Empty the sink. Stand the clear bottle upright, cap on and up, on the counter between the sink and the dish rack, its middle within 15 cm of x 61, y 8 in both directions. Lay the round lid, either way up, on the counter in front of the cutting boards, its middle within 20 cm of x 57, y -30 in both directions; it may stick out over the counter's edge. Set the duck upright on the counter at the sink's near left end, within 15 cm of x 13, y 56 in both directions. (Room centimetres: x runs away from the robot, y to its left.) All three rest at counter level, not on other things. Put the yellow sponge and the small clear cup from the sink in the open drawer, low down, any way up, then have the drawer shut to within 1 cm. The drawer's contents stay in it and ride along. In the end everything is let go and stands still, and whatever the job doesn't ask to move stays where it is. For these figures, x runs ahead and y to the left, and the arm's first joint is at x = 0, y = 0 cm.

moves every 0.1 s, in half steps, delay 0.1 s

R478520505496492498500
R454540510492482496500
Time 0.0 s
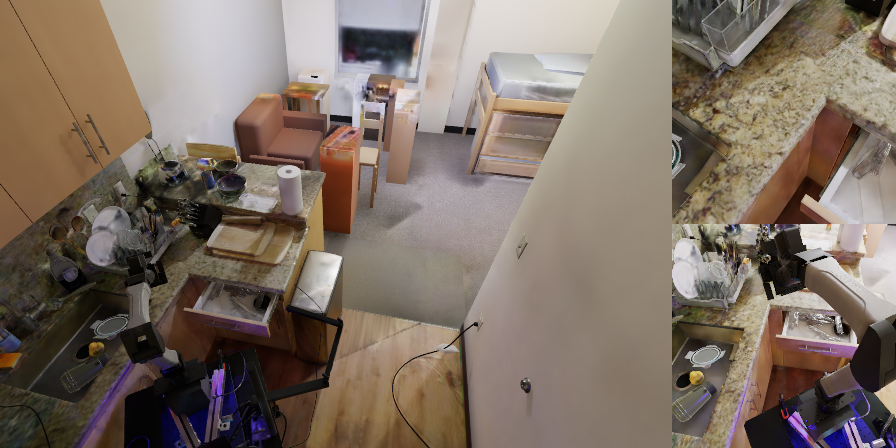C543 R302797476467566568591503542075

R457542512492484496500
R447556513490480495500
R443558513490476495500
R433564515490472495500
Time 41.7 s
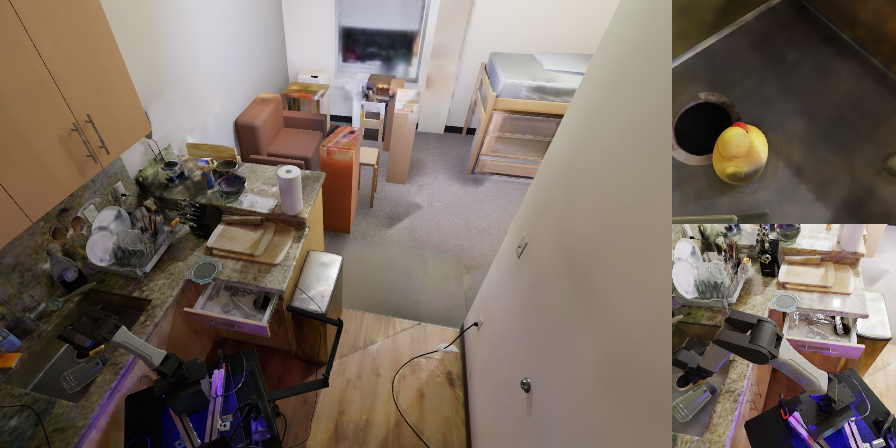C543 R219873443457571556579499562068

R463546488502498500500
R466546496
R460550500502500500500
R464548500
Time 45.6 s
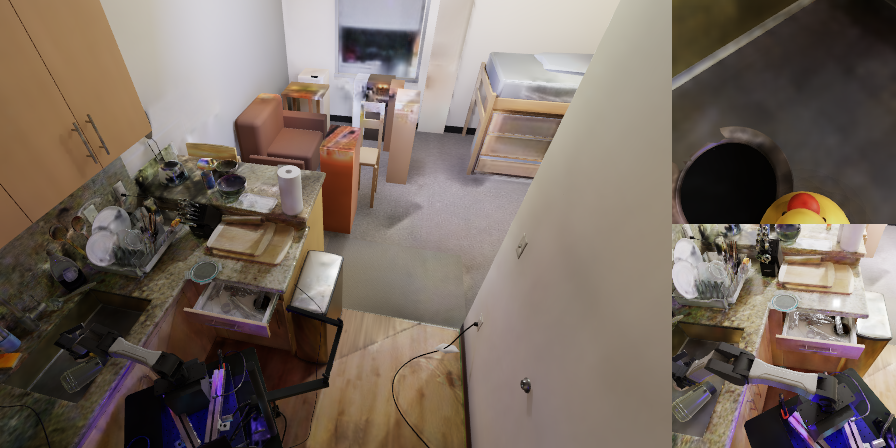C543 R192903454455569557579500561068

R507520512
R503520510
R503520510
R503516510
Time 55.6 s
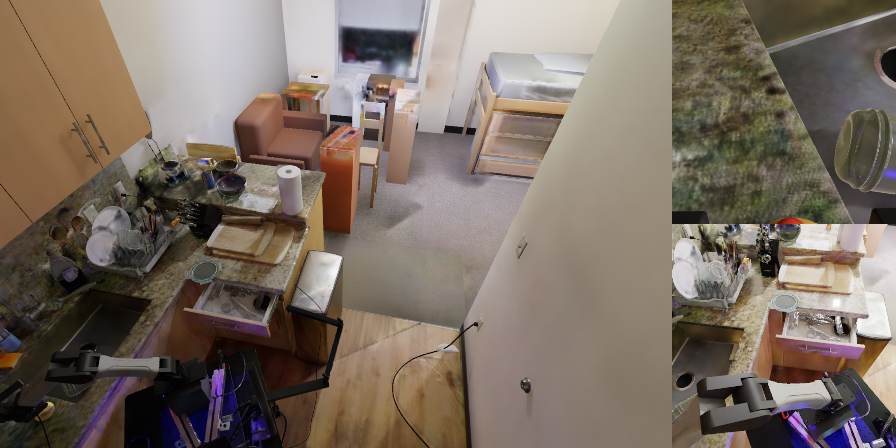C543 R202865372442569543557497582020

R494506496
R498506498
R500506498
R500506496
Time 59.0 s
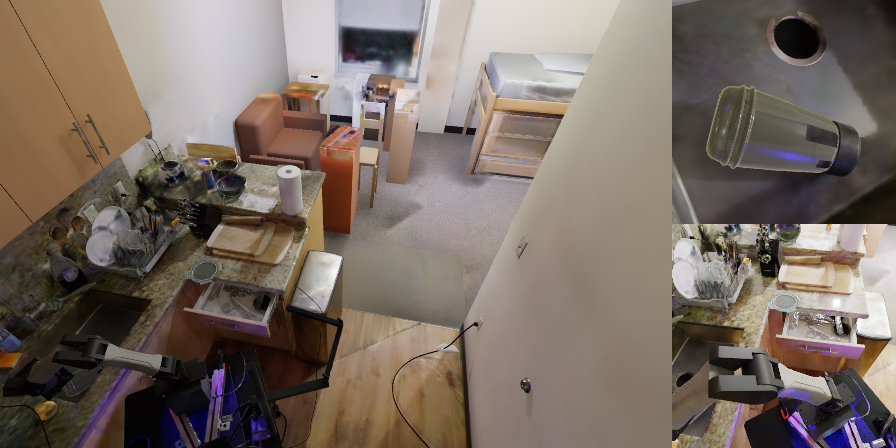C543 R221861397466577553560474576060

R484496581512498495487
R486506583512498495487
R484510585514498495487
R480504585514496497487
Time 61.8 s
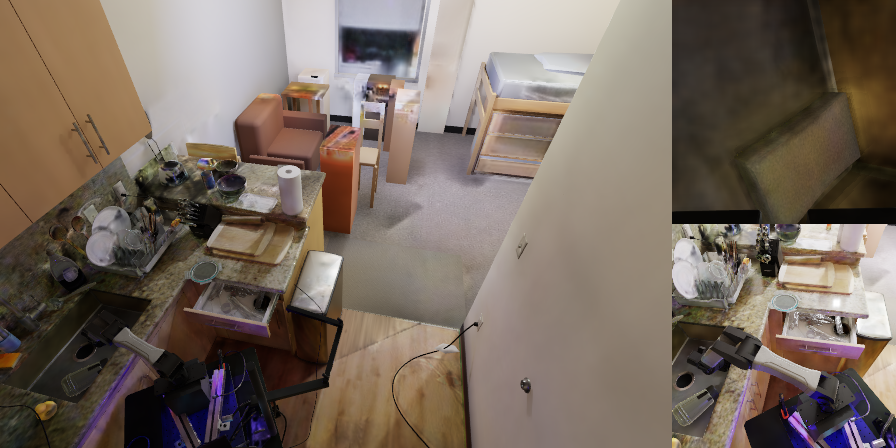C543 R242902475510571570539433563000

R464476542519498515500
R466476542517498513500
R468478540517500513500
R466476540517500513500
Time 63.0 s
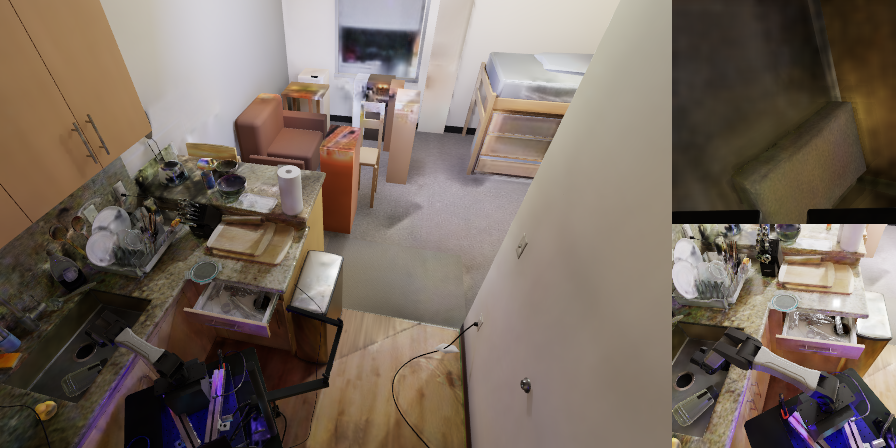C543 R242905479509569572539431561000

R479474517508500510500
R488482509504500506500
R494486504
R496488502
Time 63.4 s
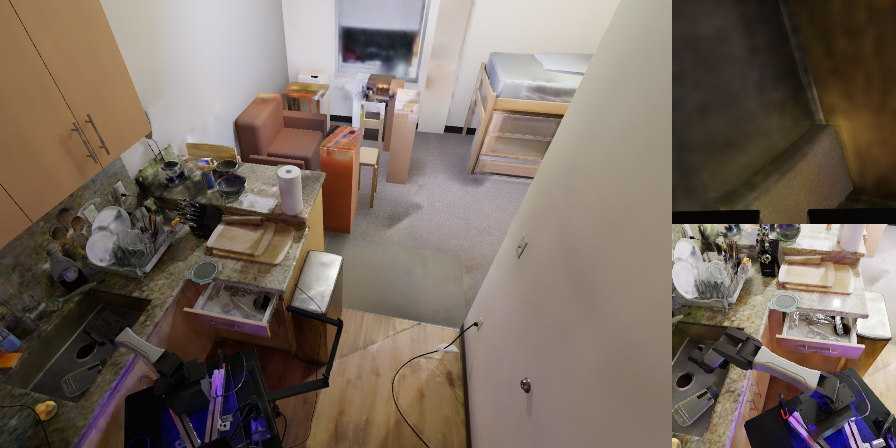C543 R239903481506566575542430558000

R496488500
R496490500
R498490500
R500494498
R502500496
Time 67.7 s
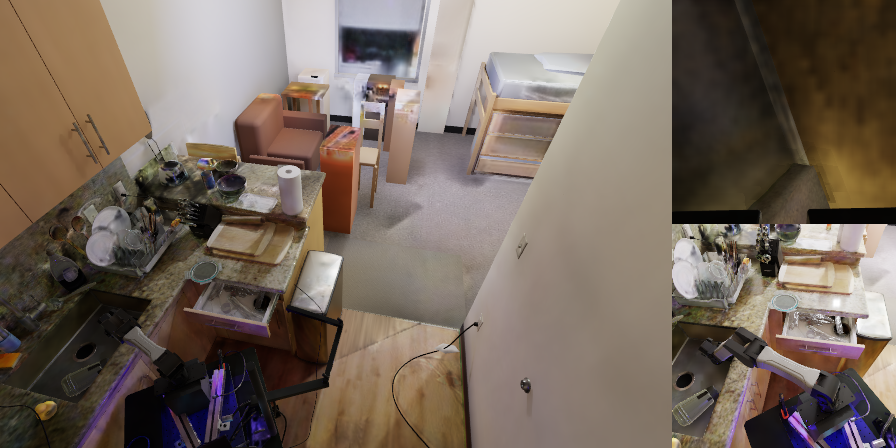C543 R242911497506564577544430555000

R512520493
R512518493
R512518493
R512518493
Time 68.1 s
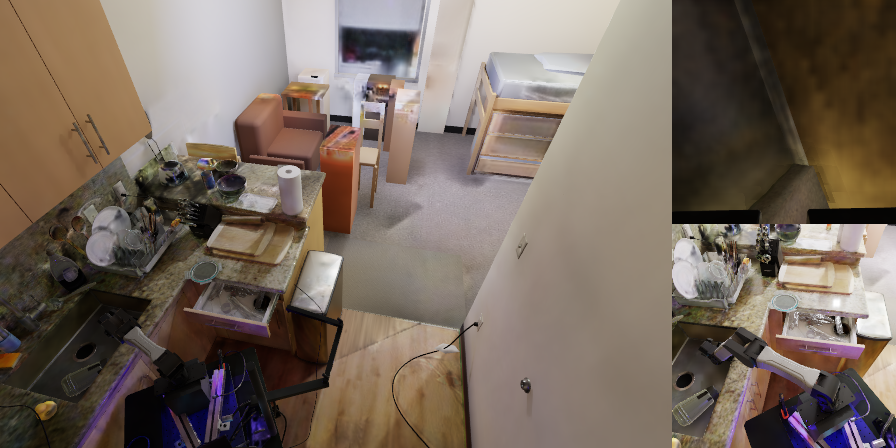C543 R242911497506563577544429555000

R512518493
R512516493
R512518493
R512518493
R512516493
R512516493494500496500
R512506493494500496500
R512496491494500496500
R505496486494498496500
R501498478494496496500
R486498465494492496500
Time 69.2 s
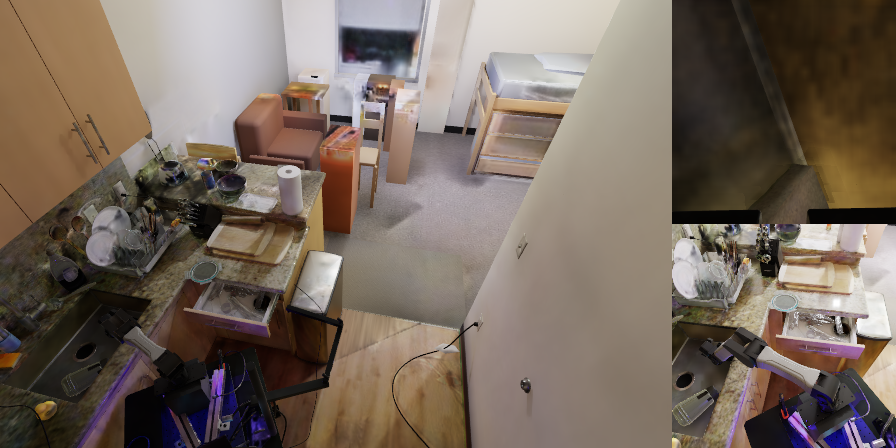C543 R243911497506563577545429554000

R473498451494488496500
R445498451492480502500
R420498454490474508500
R412498454489472511500
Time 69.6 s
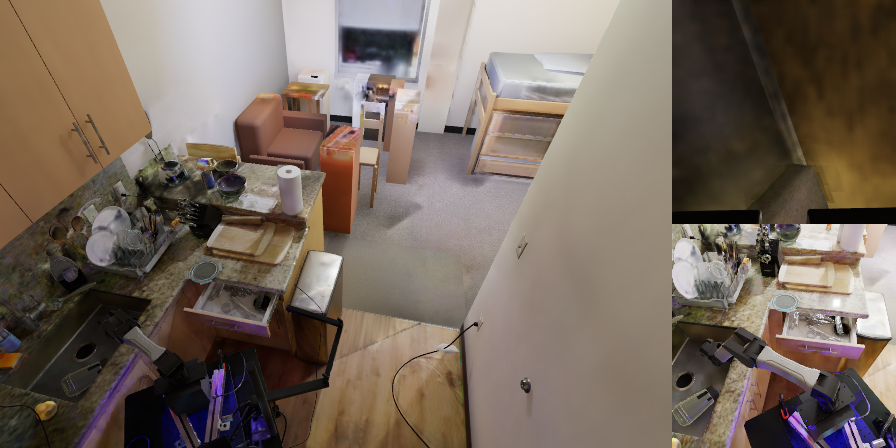C543 R242910497505562579544428554000

R402498455487478523500
R400498457488484533500
R416500462488488531500
R432500465489490525500
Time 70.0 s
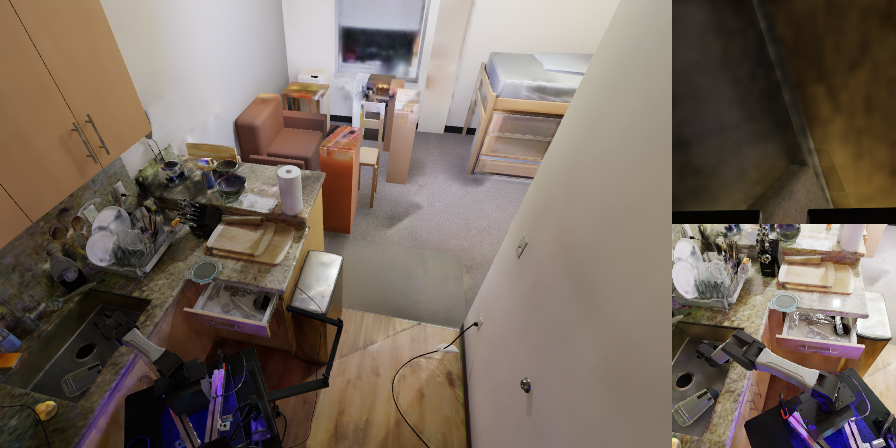C543 R236910495499563578544430557000

R440498469491490520500
R442496469491490518500
R442494469491490518500
R442492471491490518500
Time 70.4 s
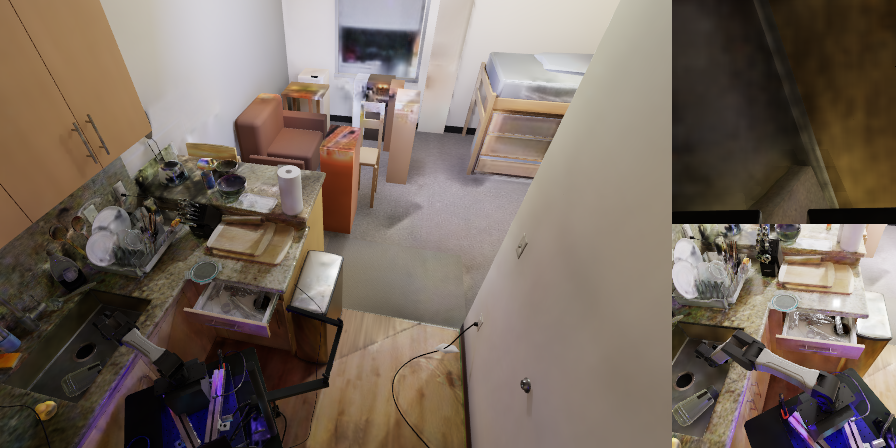C543 R235910495497563578546432557000

R445490473493490518500
R449488477493490516500
R449484479495490514500
R449480481495490514500
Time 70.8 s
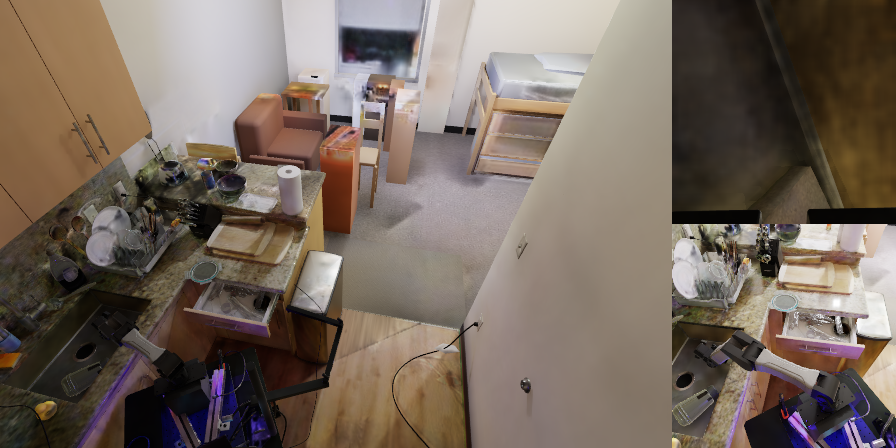C543 R233910494495564577547433558000

R443468483497490518500
R439456485497492518500
R431436491499492522500
R422416496501492526500
R424418496501490524500
R430420498503492522500
R440424501505494518500
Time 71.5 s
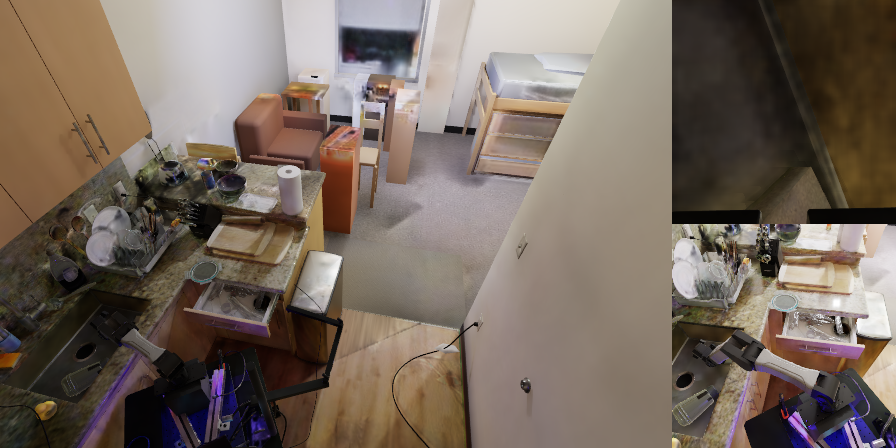C543 R230910493491565576548436560000

R448424505507496516500
R452424508507498516500
R454422508509500516500
R458426510509500514500
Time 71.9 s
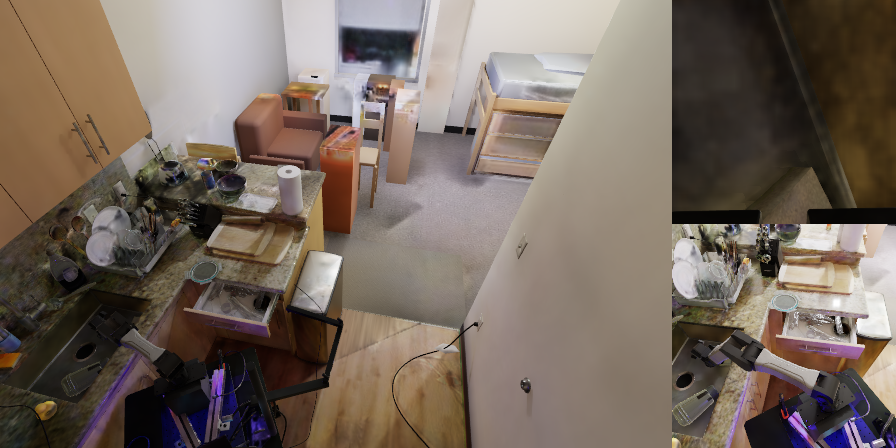C543 R227909492488566574548439563000

R471436512508502510500
R487454517508502506500
R501476516506504502500
R511496511504504498500
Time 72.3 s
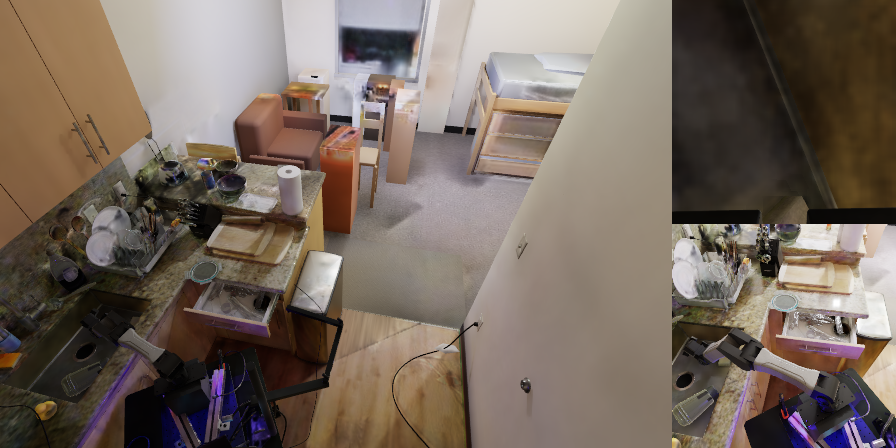C543 R220901491482563575551441562000

R516506509502504494500
R516508507502504494500
R516508507502504494500
R512508503
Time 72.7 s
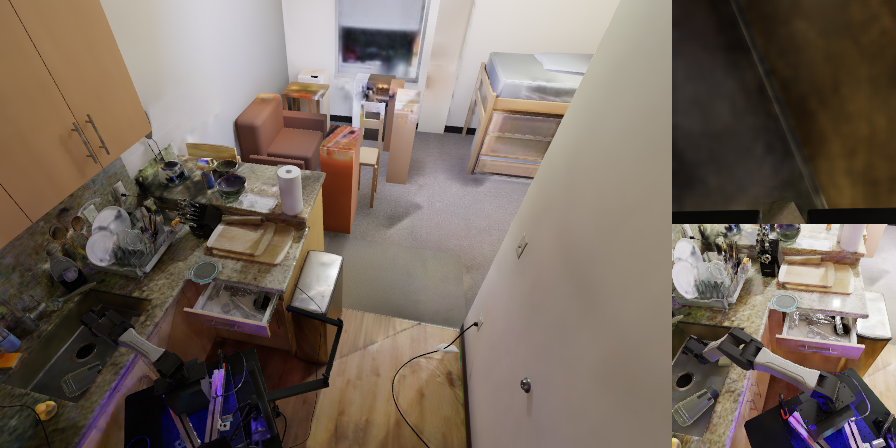C543 R220900492482562576552440561000

R508510500
R504510498
R502510496
R502510496
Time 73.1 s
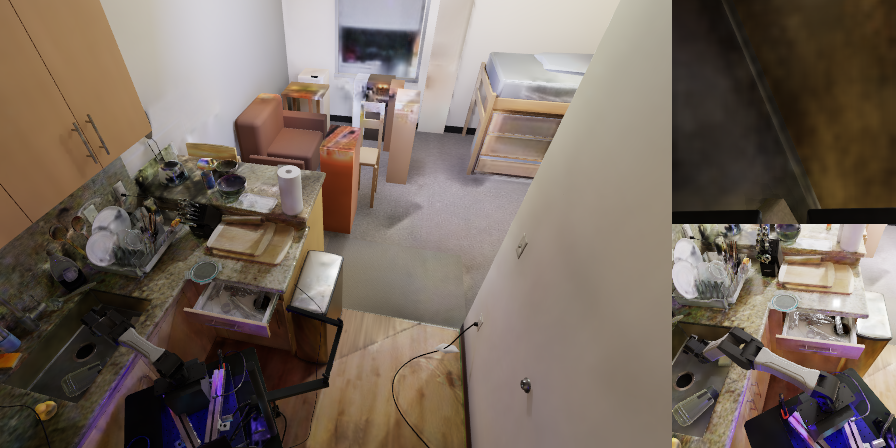C543 R221899493484562577552439560000

R502512496
R502512496
R502512496
R504510496
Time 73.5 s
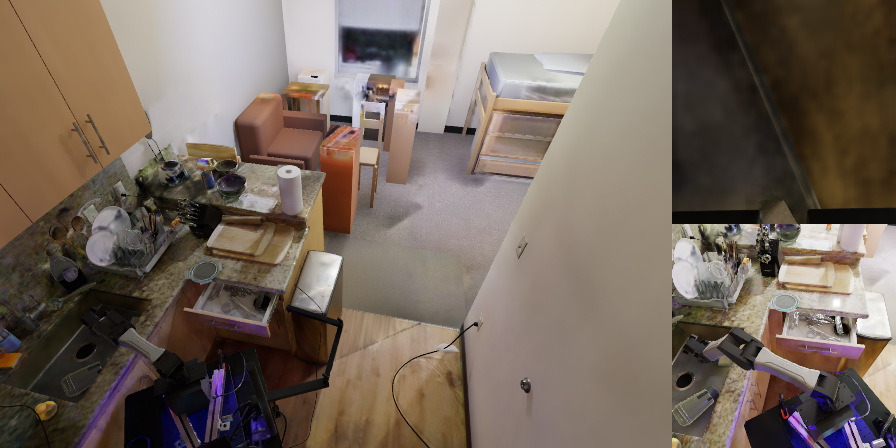C543 R221899493484562577552439560000

R502506496
hold
hold
R500498494500508508540
R502492492501516514540
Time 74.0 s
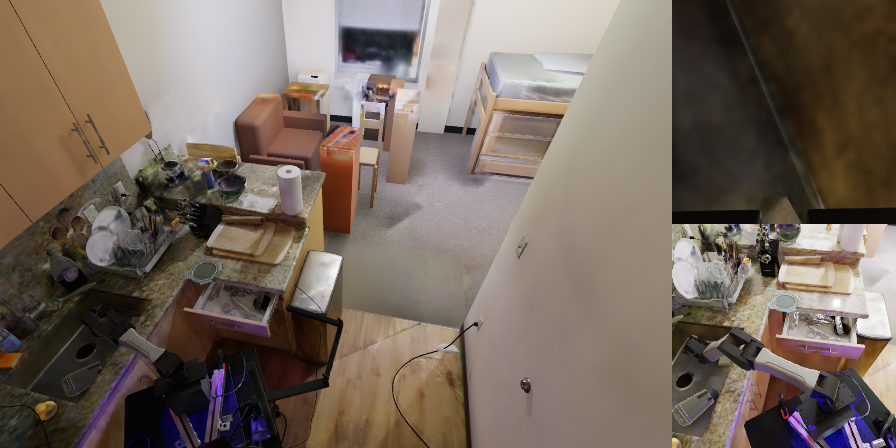C543 R222900493484562577552439560006

R503486488501528524540
R505480486500538532540
R501470486502544538526
R495458484504548542512
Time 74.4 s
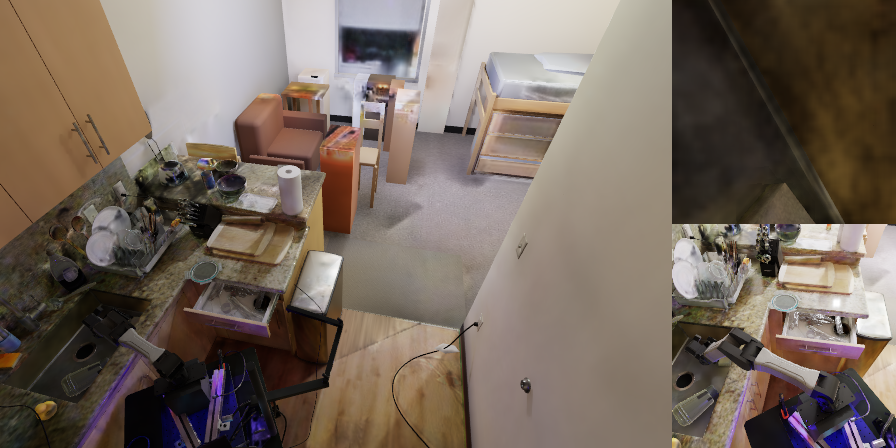C543 R224902492489562578563444553069

R489448487506550546500
R489442489506550548500
R488438493507550550500
R488436497509550550500
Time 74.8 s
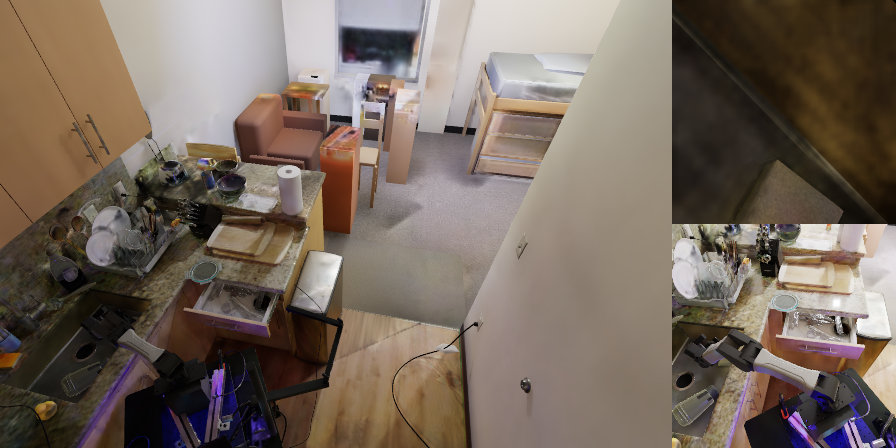C543 R226903488498560580581454537075

R488442499509550550500
R488450497511550550500
R486466501510546548500
R482474505510542546500
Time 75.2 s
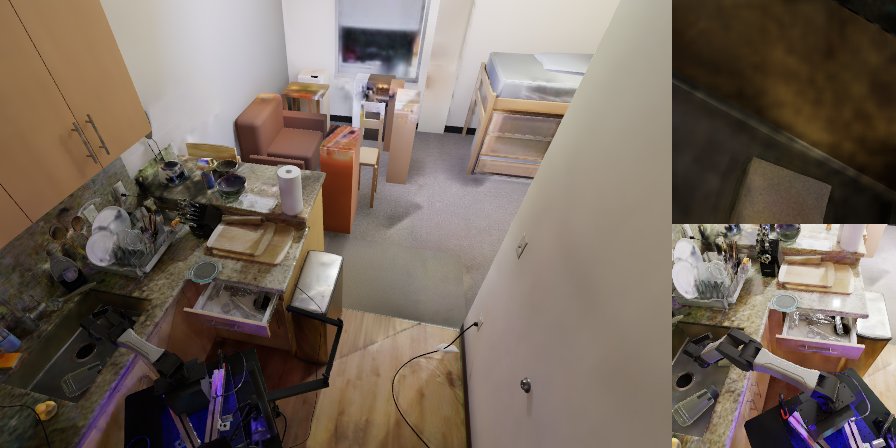C543 R227902487506558581594469515075

R478478509510534542500
R485492511508524530500
R496510506505516518500
R500520504503510510500
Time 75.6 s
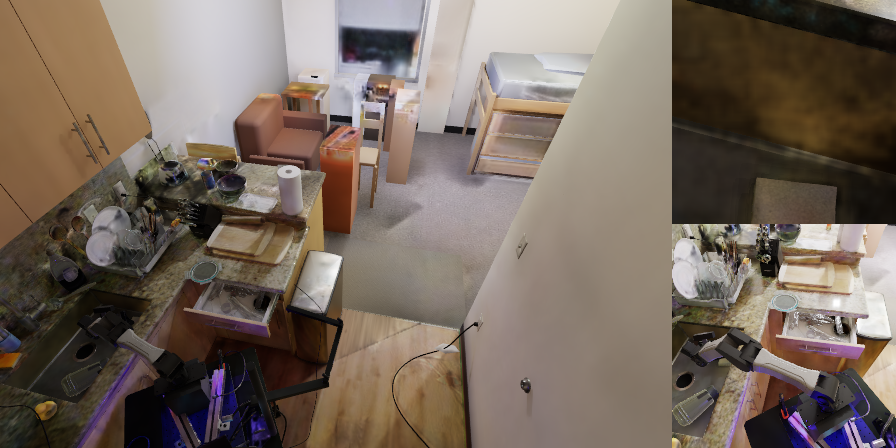C543 R224899488508555583599486500075

R502522502500508506500
R498516504500506506500
R496510506502504506500
R494502506502504506500
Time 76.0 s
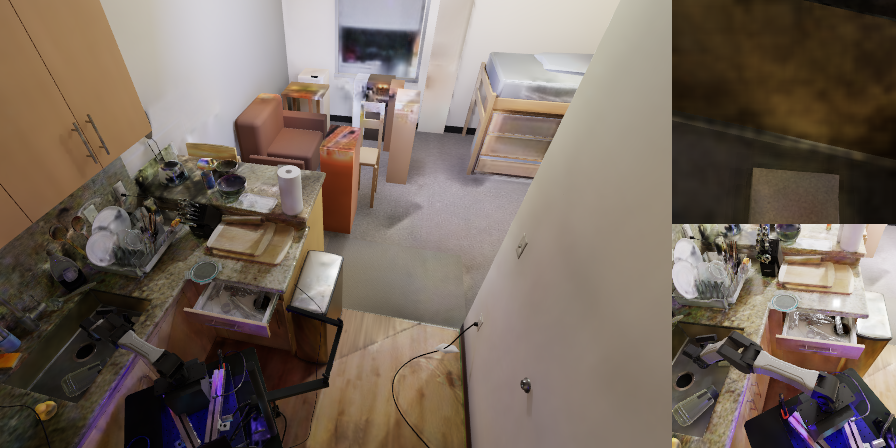C543 R225903487510556582599487498075

R494498506502504506500
R494496506502504506500
R496494506502504506500
R496494504502504504500
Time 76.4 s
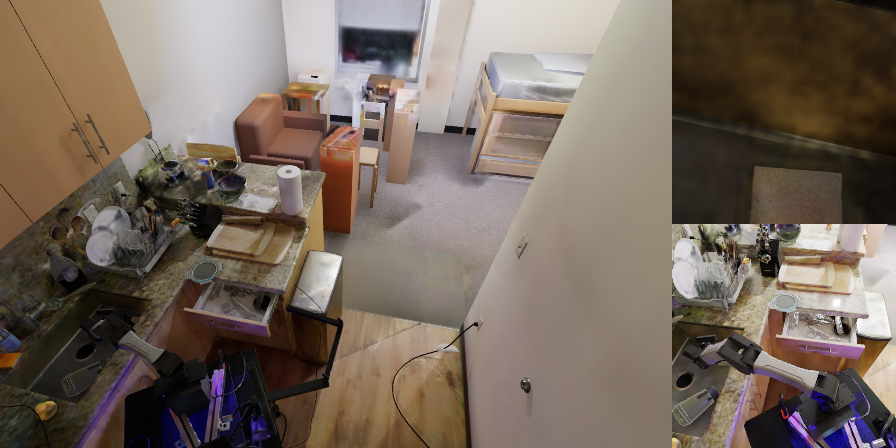C543 R224904488509556582599487497075

R496494504502502504500
R496496504
R500498504
R498498502
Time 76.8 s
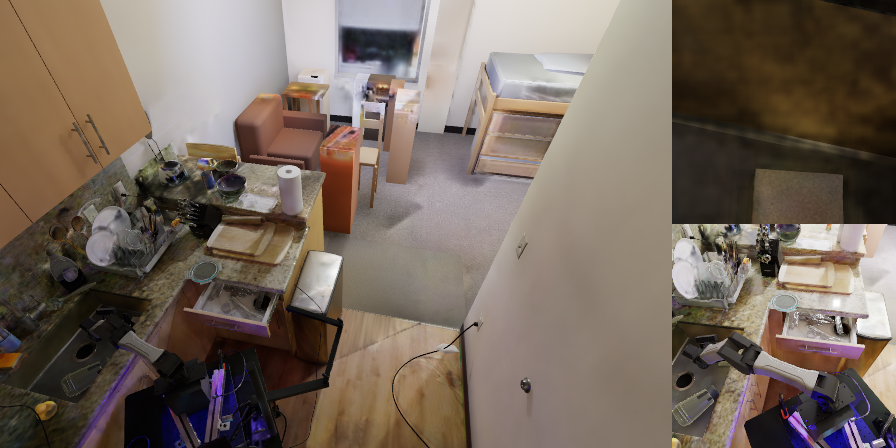C543 R224904488510555583599488497075

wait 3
R504508496500498500500
R509518490498496498500
R515524487498496494500
R508516492498496496500
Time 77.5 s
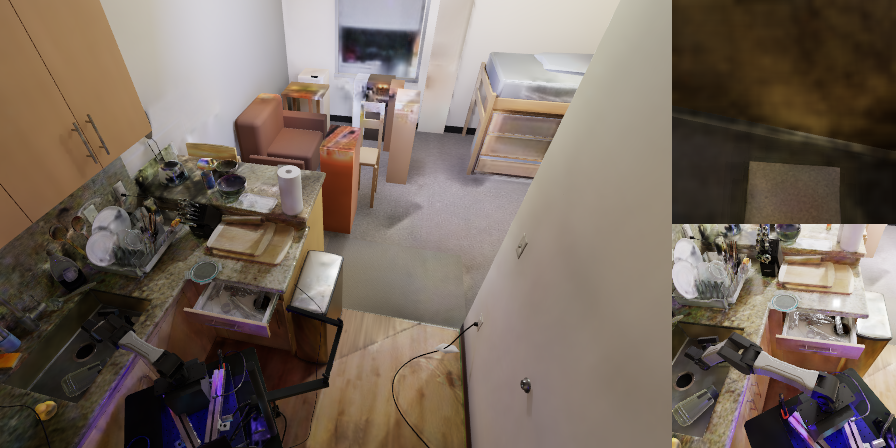C543 R226907487510556582599487496075

R498506496498496500500
R500510496498496498500
R504512494498496496500
R506516492496496494500
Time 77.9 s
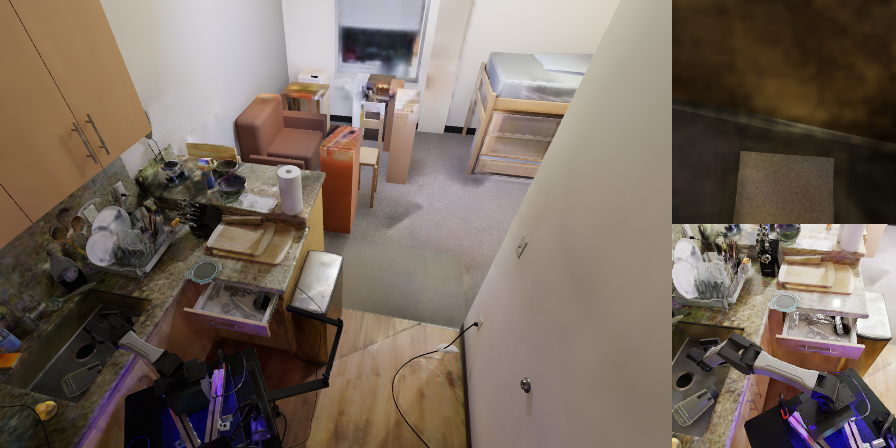C543 R227908486510556582599487496075

R509522490496496494500
R511524489496496492500
R513528487496496492500
R515532487495496490500
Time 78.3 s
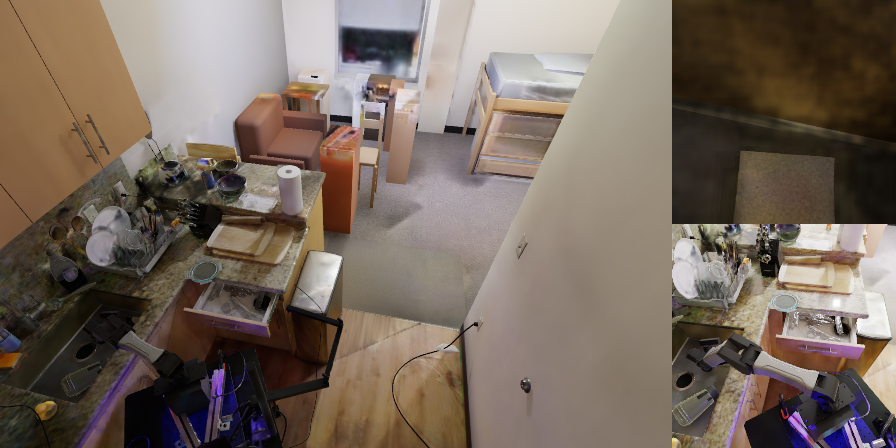C543 R227909486510556582599487496075

R513526489496496492500
R509522490496496492500
R506514492496496494500
R506512492496496494500
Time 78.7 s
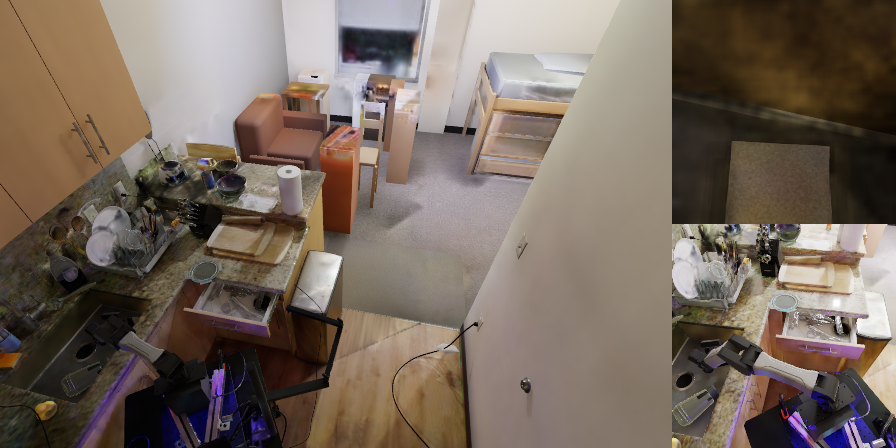C543 R228911486511556582599486497075

R504512492496496494500
R504512492496496494500
R504512494496496494500
R502508494498496496500
R498500496
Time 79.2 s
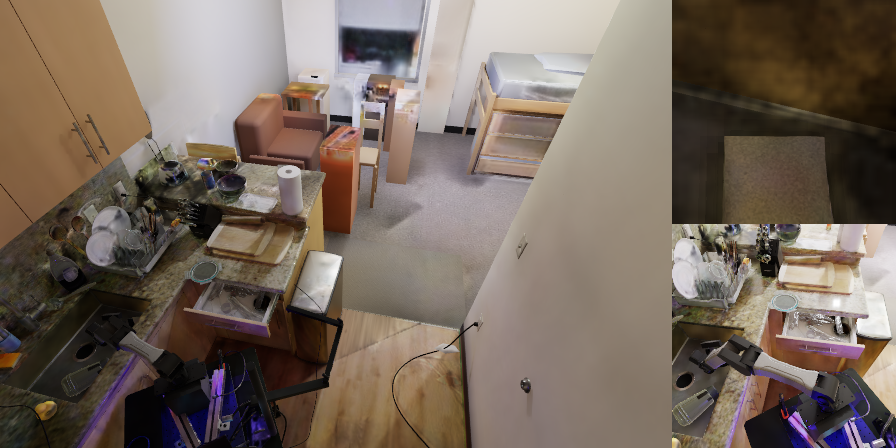C543 R229912485511556582599484497075

R498502496
R498502496
R498502496
R500502496
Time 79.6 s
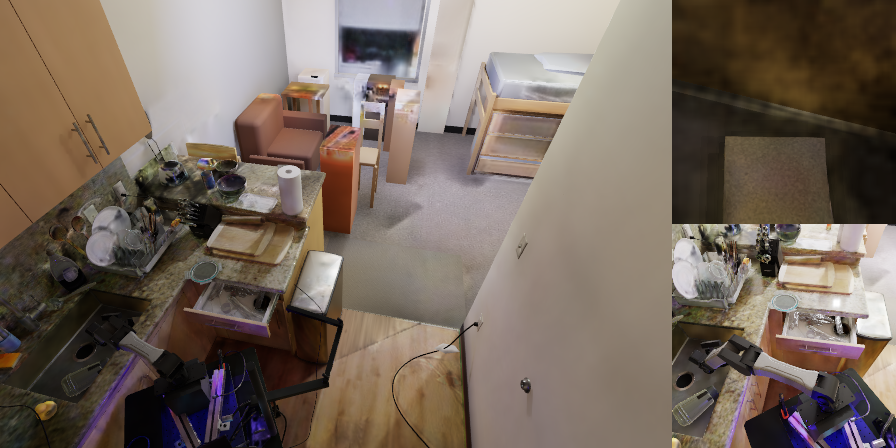C543 R229912485511556582599483498075

hold
hold
hold
hold
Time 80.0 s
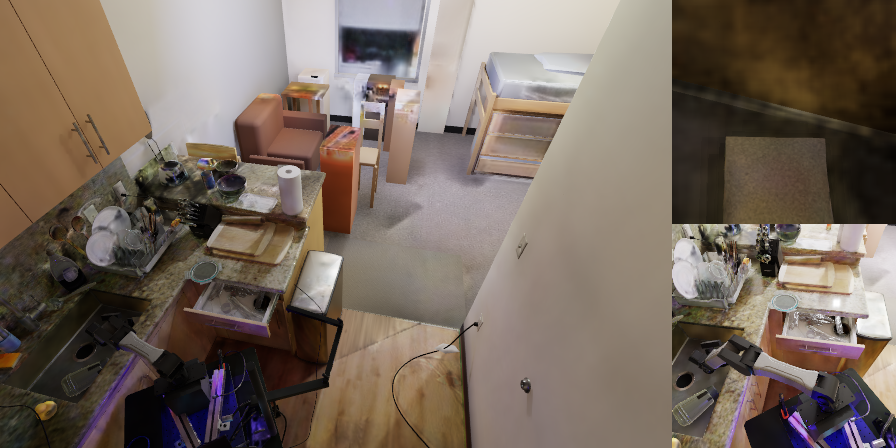C543 R229912486511556582599483498074

hold
R500502496
R500502496
R500502496496500500493
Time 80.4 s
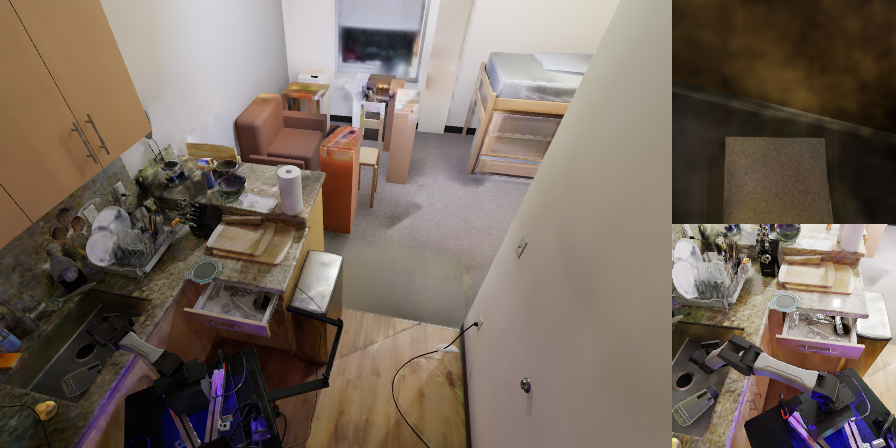C543 R229912485511555583599483498074

R500500498496500500493
R502500498496500498487
R504498498498500496487
R504498500500500496487
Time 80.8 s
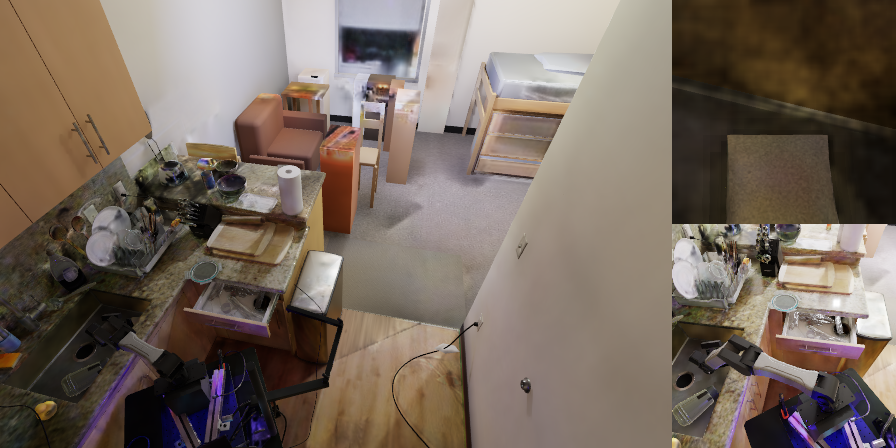C543 R228913485510557582599485499060

R506498500500500496487
R506498500500502496487
R506498500500502496487
R506498502500502496493
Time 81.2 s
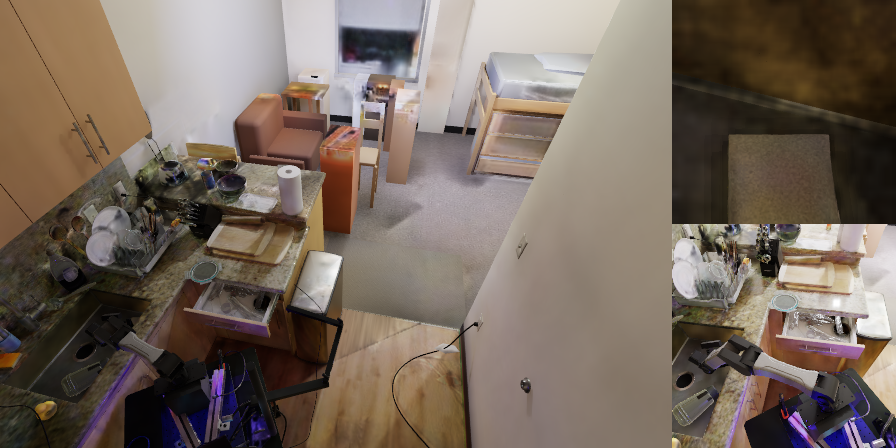C543 R228913485510558581599484499057

R502498504502502500493
R490482508504500504493
R479464515506500508490
R470428510509500512490
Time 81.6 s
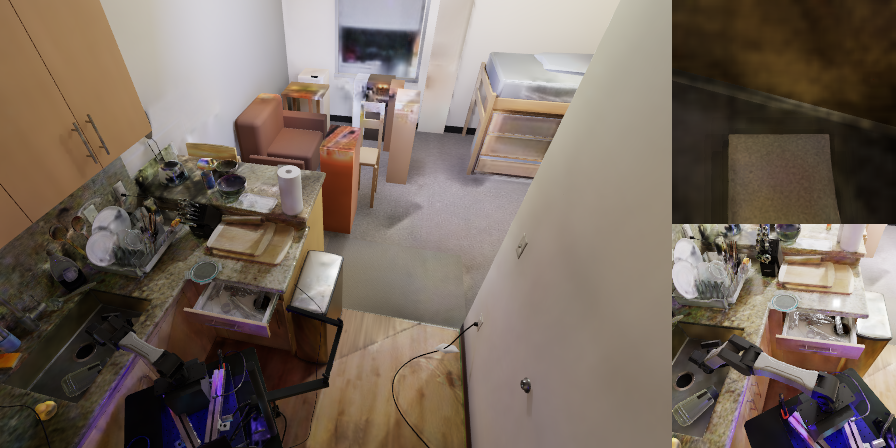C543 R229912484511558581598483499057

R460392506509500516490
R464348498507502516490
R454358508511502521490
R456340504511502523490
